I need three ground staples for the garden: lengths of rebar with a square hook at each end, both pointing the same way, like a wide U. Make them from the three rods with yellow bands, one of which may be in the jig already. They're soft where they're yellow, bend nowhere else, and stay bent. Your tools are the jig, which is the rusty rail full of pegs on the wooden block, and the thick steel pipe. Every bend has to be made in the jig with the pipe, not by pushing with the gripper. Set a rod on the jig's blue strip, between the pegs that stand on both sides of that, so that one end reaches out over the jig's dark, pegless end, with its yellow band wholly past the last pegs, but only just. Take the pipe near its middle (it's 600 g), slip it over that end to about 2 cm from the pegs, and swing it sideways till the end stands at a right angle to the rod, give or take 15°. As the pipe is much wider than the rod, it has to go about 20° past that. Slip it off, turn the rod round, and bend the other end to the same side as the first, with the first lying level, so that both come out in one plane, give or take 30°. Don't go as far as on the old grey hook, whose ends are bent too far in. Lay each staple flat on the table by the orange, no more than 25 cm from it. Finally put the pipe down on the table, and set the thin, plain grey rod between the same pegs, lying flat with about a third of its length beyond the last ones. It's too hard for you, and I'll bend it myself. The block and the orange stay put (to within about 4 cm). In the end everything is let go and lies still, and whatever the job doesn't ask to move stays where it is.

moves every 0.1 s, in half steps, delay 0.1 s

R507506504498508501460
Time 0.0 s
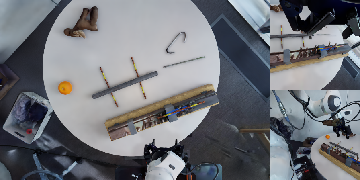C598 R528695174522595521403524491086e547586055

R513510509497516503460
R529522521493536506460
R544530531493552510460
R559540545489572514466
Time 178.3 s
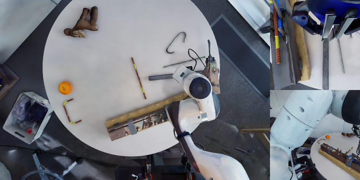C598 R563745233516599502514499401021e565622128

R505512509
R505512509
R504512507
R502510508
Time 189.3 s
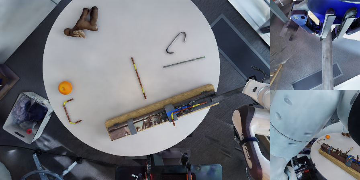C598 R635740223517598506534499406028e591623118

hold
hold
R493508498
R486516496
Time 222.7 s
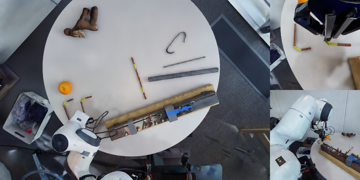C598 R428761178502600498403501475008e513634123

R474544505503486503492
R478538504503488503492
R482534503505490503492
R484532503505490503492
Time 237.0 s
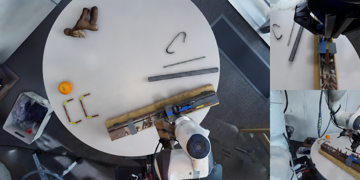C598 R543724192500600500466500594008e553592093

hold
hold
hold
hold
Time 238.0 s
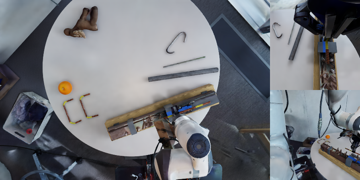C598 R542726192499600500465500594008e553593095

R503558495
R505544496
R507540494
R507534494
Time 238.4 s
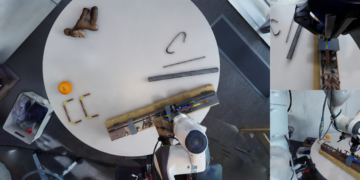C598 R542732192498600500465500594008e554595098

R508534493
R508528493
R508528493
R510526493
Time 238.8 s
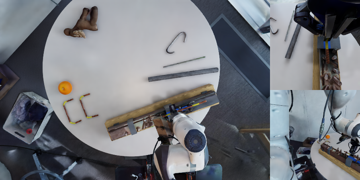C598 R542735191497600500465500594008e554596100

R510528493
R510530493
R511526495
R511522495
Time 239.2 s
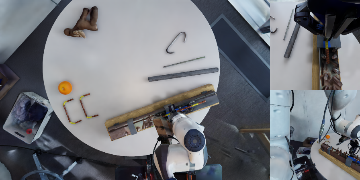C598 R542738190497600500465499594008e554596101

R512516497
R513512496500500494492
R513512496500500494493
R513512496500500494492
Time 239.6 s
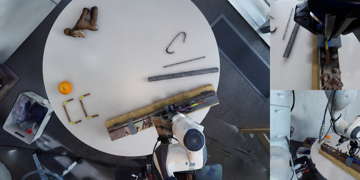C598 R542739190498600499465500594008e554597102

R510510497
R504508499
hold
R496500501
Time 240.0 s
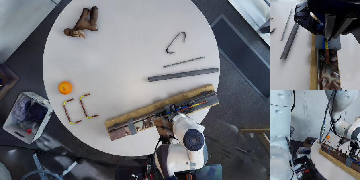C598 R544740190500600500465500594008e554597102

R496498501
hold
hold
hold
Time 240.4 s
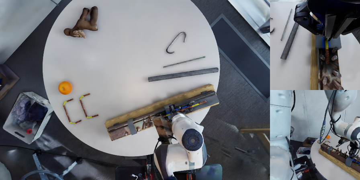C598 R543740190500600500465500594008e554597102

hold
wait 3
R498498501500500500516
R498498501500500500517
R500498500500500500516
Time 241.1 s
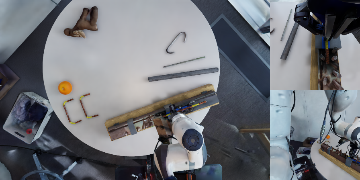C598 R543740190500600500465500594018e554597102

R500498500500500500506
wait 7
R499482498
R499462498
R499424502501504496500
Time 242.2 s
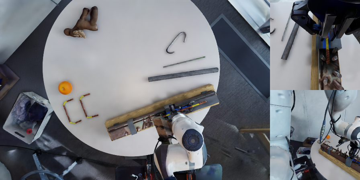C598 R543739191500600501465499594024e554596101

R499392504502508491500
R492408550502512485500
R488440593505516480500
R487514612503520476500
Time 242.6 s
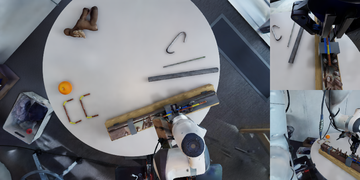C598 R543724197506600504470498595024e552595098

R488582616501522477500
R492636600498520478500
R494662587498518480500
R495652574499516482500
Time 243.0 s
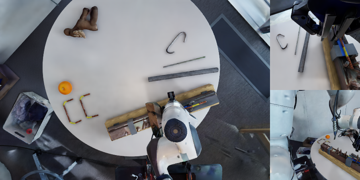C598 R541734209519598505480499598024e549602109

R494630566500514485500
R493598554501510489500
R495572545502506491500
R497546532500504494500
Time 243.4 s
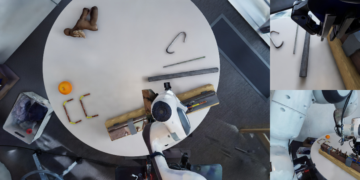C598 R541750216526597504486500599024e545613121

R498530521
R500520513
R500516508
R501516504
